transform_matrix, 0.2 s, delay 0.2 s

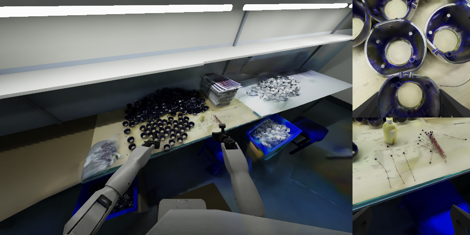R 600 -292 197, 79 -9 -60, -1 -99 13, 89. L 583 263 33, 50 -5 -87, -13 -99 -2, 64. Base. Camera 157 62 913, 65 0 -76, 0 -100 0
right matrix: 0.611 -0.015 0.791 0.600 0.096 -0.991 -0.092 -0.292 0.786 0.132 -0.604 0.197; gripper: 0.089
left matrix: 0.858 -0.130 0.497 0.583 -0.121 -0.991 -0.051 0.263 0.500 -0.016 -0.866 0.033; gripper: 0.064
base: 0.000 0.000 0.000

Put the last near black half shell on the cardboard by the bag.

right matrix: 0.611 -0.015 0.791 0.600 0.096 -0.991 -0.093 -0.292 0.786 0.133 -0.604 0.197
left matrix: 0.858 -0.132 0.496 0.582 -0.122 -0.991 -0.052 0.259 0.499 -0.016 -0.867 0.041; gripper: 0.059
